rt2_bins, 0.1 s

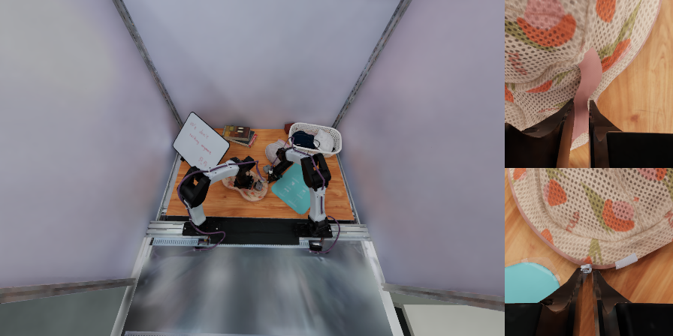R 294 -78 32, -39 67 -63, 86 51 1, 10. L 241 98 57, -6 -16 -99, -96 28 1, 10. Camera -172 14 967, 51 2 -86, 2 -100 -1

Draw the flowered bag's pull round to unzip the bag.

0 125 127 125 134 132 116 255 128 128 128 129 130 136 255
